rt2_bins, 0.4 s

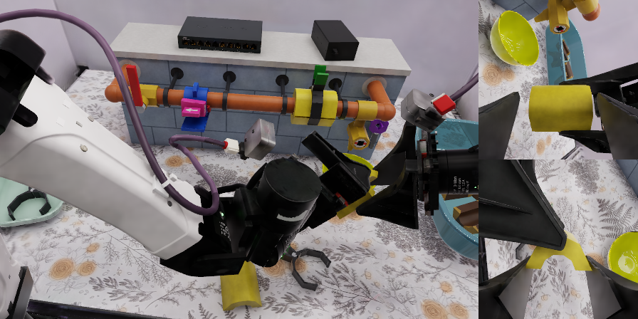R 222 -165 159, 22 89 -40, 97 -25 -3, 61. L 230 -122 162, 88 -46 -15, -9 -46 88, 91. Camera -113 2 519, 72 5 -69, 11 -99 4

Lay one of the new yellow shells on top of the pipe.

0 127 128 128 128 129 128 198 132 126 124 131 129 129 3
